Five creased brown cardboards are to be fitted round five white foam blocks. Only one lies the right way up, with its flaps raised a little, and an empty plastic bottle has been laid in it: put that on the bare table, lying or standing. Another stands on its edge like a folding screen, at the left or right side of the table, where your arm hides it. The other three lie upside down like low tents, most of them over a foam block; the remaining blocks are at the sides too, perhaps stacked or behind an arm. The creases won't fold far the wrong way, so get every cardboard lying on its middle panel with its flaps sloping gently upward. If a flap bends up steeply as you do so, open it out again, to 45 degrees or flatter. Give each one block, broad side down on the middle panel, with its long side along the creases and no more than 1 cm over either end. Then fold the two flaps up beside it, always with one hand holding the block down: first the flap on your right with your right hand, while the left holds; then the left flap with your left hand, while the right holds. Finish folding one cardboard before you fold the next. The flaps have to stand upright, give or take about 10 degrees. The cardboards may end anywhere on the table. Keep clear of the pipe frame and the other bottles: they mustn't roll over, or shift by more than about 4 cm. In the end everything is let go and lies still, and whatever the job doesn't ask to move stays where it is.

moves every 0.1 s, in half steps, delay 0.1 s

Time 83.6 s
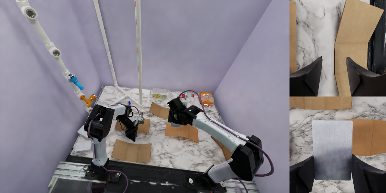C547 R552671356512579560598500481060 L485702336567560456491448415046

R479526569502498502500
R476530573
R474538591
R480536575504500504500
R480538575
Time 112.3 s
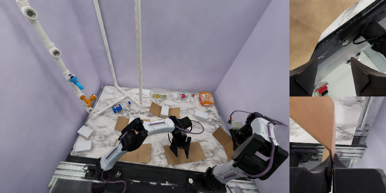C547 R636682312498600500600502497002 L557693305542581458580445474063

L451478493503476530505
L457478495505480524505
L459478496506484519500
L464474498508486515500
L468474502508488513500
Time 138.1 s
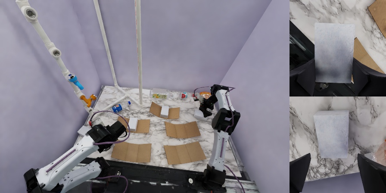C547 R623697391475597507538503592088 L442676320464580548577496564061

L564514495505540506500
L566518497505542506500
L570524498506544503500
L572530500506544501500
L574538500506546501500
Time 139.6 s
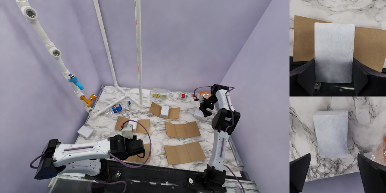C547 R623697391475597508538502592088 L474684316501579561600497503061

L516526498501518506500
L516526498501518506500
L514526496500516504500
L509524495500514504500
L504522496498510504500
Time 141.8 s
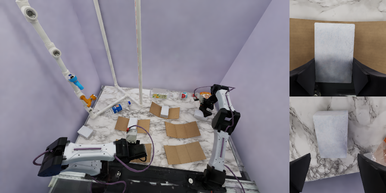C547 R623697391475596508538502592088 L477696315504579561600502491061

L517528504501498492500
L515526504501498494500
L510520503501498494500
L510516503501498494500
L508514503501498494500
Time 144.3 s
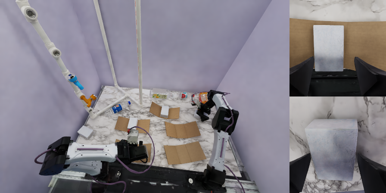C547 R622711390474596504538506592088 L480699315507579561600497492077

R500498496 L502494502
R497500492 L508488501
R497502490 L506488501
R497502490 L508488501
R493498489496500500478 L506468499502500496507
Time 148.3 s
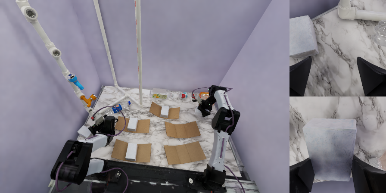C547 R620699390474596505538505592061 L413695357429536560563496577087

R500494502502500498490 L432492469506474515500
R500492502 L453492479503482512500
R500492500502500498504 L461496478503484510500
R502492500 L465498476501486510500
R502492500 L465502472501486510500
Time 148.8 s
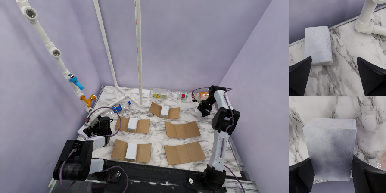C547 R620700390474597505538505592061 L403694354421530553554496584087

R500488502502500500490 L467502474499486508500
R500488502 L471502475499488508500
R500488502502500500504 L473502477499488508500
R500488502 L473502477499488508500
R500488502 L473504477499488508500
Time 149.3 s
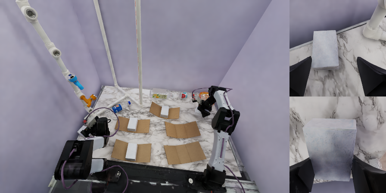C547 R620700390475597505538505592061 L399693351417528548550497587087

R500488502502500500490 L477504478499490506500
R500490500 L484504482498492504500
R500492498500500500504 L488504483498494504500
R500494498 L490504485498494504500
R498494498 L490504485498494504500
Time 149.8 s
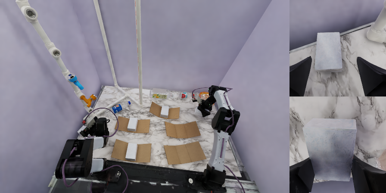C547 R620699390475597506538504592061 L398693351416527546547497588087

R498496500500500500490 L490504485498496504500
L490504487
R500500500500500500504 L493502491
hold
hold
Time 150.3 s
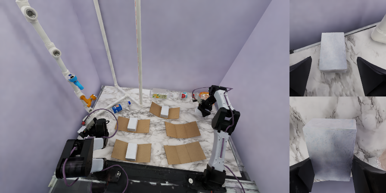C547 R620699390475597505538505592061 L396694349414526544546499589087

R500500502502500500490
hold
R500500502502500500504
hold
hold
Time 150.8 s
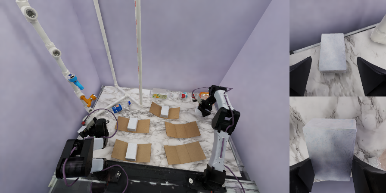C547 R620699390475597506538505592061 L396693349414525545546498589087

hold
R500502500500500500490
R500504498
R500506498498500500504
R500506498
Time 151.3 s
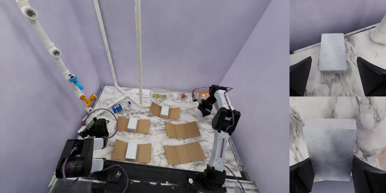C547 R620698390475597507538504592061 L396693349414525545546498589087

R500504498
R500504498
R500504498
R500504498
R500504498
R486490479498508500500
R471478459498516500500
R459462440500524500500
R454440447508528497500
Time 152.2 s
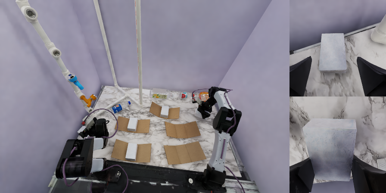C547 R618700384474596502541509591061 L396693349414525545546498589087

R451436455513530494490
R465456476512522497490
R464476470508524497504
R464486464504528498500
R453488443500532498500
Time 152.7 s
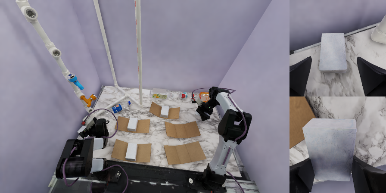C547 R610690373476597509553505584061 L396693349414525544546499589087

R459480460504526498500
R460476462508528497500
R459482460508530497500
R453492441502534498500
R461492458502526498500
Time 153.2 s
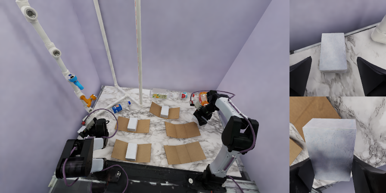C547 R602687360478597512566505575061 L396694349414525544546499589087

R462492462504528498500
R461496458504530498500
R453502441502534498500
R461498456502528498500
R461496460504530498500
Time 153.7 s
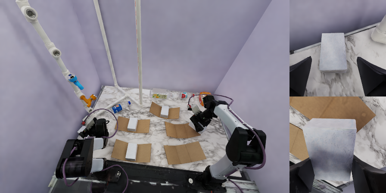C547 R593685347481597514576505565061 L396694349414525544546499589087

R461500458504534498500
R451508441500536498500
R461504454502530498500
R461500458504532500500
R461502456502534498500
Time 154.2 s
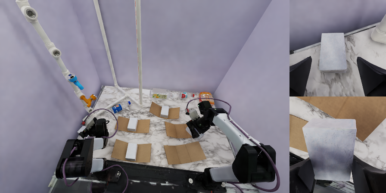C547 R584684336484597518585504553061 L396694349414525545546499589087

R453506441500536498500
R463504456500530498500
R464502452500534498500
R468504451498536498500
R464506444496534496500
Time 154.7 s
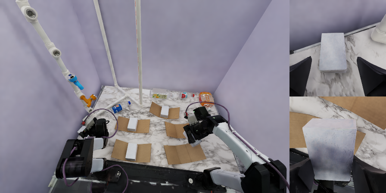C547 R576683326487597522591503541061 L396694349414525545546499589087

R470504449496532496500
R482504466495528494500
R489506473495524494500
R493506477495522494500
R493506477495518494500
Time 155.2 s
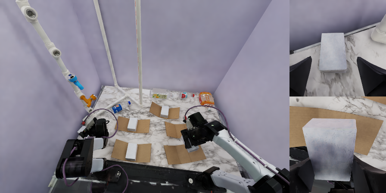C547 R570683318489596524596504529061 L396694349414525545546499589087

R494504479495516494500
R494506483495514494500
R496506482497514492500
R496506484497512492500
R496504484497512492500
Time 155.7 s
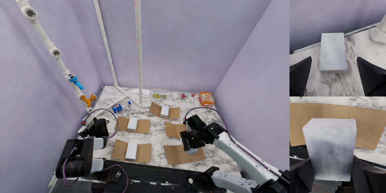C547 R567682314490597524597504523061 L396694349414525545546499589087

R501506490497510494500
R506506495497508492500
R508508499497506492500
R506508501497504492500
R506508501497504494500
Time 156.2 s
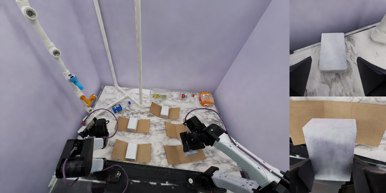C547 R566682312491597524598504520061 L396694349414525545546499589087

R506508501497504494500
R506508501497502494500
R504506502497502494500
R502506500
hold
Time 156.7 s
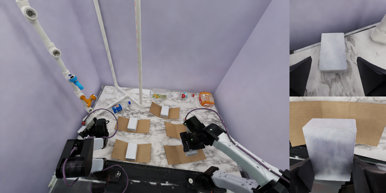C547 R567683312493597523598502519061 L396694349414525545546499589087

hold
hold
hold
R498516500
R498532498502500500500
R496554500
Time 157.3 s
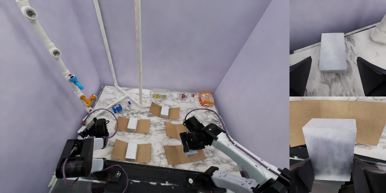C547 R567684311495597522598501518061 L396694349414525545546499589087

R491566507506500503500
R488570517511502505500
R485566524513500507500
R483550528513500507500
R481540530513500509500
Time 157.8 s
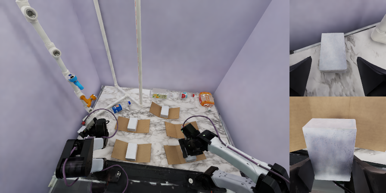C547 R569698308498598519598499518061 L396694349414525545546499589087

R481532530513500509500
R485532526511500507500
R486528522511500505500
R486516522509500505500
R488512521509500505500
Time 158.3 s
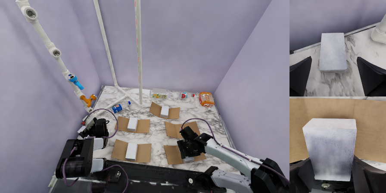C547 R568705309497598520598499518061 L396694349414525545546499589087

R488510521509500505500
R490514517507500505500
R492514515507500505500
R492512515507500505500
R492512515507500505500
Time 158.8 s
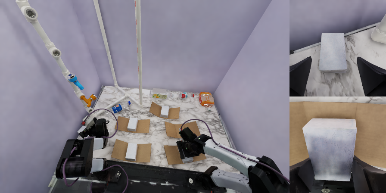C547 R568708309496598521598500518061 L396694349414525545546499589087

R492508515507500505500
R492504515506500503500
R492500515506500503500
R492498515504500504500
R492498515504500504500
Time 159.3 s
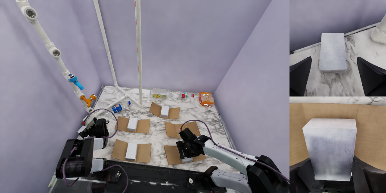C547 R568709310496597522598500518061 L396694349414525545546499589087

R492498515504500504500
R491498513504500504500
R493496511
R495496509
R496496504
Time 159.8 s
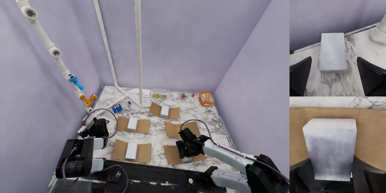C547 R567710311495597523598500518061 L396694349414525545546499589087

R498498504
R498496502
R498496502
R496496502
R496498502
R498498502
R498496502
R498496502
R496496502
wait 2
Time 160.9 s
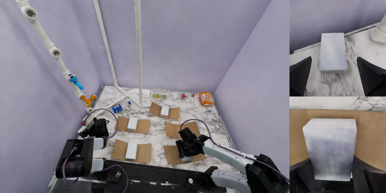C547 R566709312495597524598501518061 L396694349414525545546499589087

hold
hold
R502500498500500500514 L492516501
R502498498 L486530504500498500500
R502492498500500500511 L477550507500496500500
R502486496 L473556513502496502500
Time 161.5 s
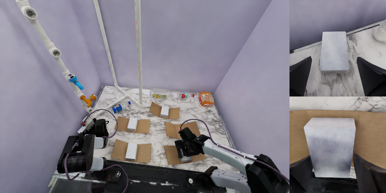C547 R566709312495597524598501518073 L395697348414527543544501590087

R502462496 L472546521508498503500
R502440496 L475532527515500504500
R508424497500500504500 L481506528519502504500
R517422492499502506500 L489492525517502504500
R542446493494502515500 L496490519508504503487
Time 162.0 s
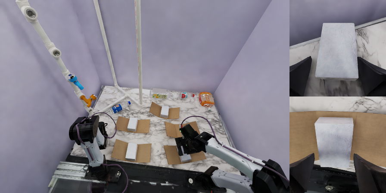C547 R565700314492596527598503518074 L390708348412527539541502591087

R560468497491502525500 L498490514506504503487
R573486506488498536472 L499492512506504501470
R570492510491490545472 L499494510504502502479
R562492515494484553460 L499482508504502502485
R555490524498480559472 L499468506502502502492
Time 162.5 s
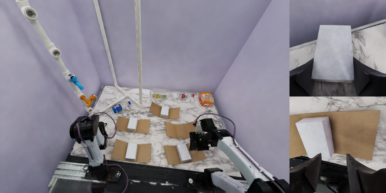C547 R580694317480595526598520505044 L390708350412526541542500591062

R551492528503478562460 L499444506502500502493
R550496531507478564475 L498424504500500500493
R522496520509478547488 L498446500
R514504515511482545500 L498478498490500499490
R507508511511484541500 L500512496486500498490
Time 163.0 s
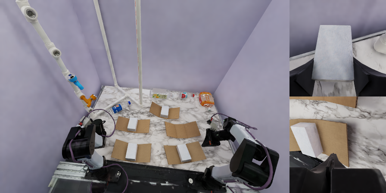C547 R595696324453585523588548505000 L390695351412521543543494590062

R516512514507492542500 L502520496486500498490
R515512510504496536500 L500508502492500499504
R505508508505496530500 L500502504
R498502504505496526500 L499498506
R496504502503498524500 L499496506500500500490
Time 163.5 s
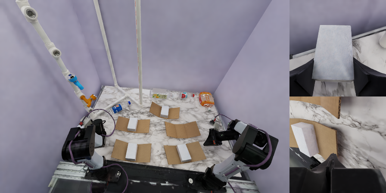C547 R601700327439576523579561509000 L390698350412525541542500591061

R494504501502500522500 L499496506
R492502499500500522500 L500498502500500500504
R492500499500500522500
R494500501500502522500
R492500499500502520500
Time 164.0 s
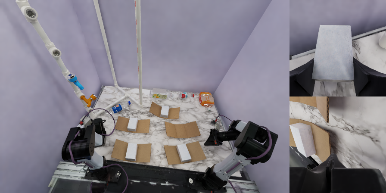C547 R603703328434571523575566511000 L390698350412525541542500591061

R488494497498502518500
R483490496500502516500 L500498502502500500490
R483486496500502514500
R481488494498502514500 L500498502502500500504
R481488492498502514500
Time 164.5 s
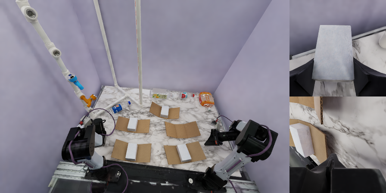C547 R604704329432570523573567512000 L390698350412525541542500591061

R481488492498502514500
R483490494497502512500 L500498500502500500490
R487492495497502508500
R492496497499502506500 L500498502502500500504
R496498498
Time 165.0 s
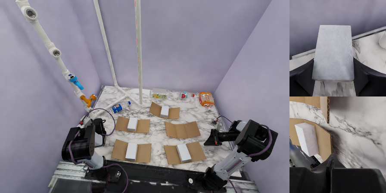C547 R602702328429566523569571511000 L390698350412525541542500591061

L500498500502500500490
hold
R500504498 L500498500502500500504
R500504498
hold
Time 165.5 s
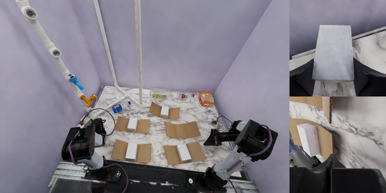C547 R602702328428565524568572510000 L390698350412525541542500591061

L500498500502500500490
hold
L500498500500500500504
hold
hold
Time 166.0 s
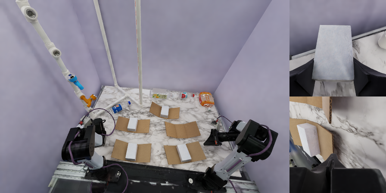C547 R602702328428565524568572510000 L390697350412525541543500590061

L500502500500500500490
hold
L500504498498500500504
hold
hold
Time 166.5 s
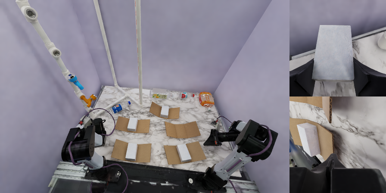C547 R602702328428565524568572510000 L390697351412525541543499590061

hold
L518490500500512500490
L538476502500522500490
L564470501498530500504
L586476494494534501500
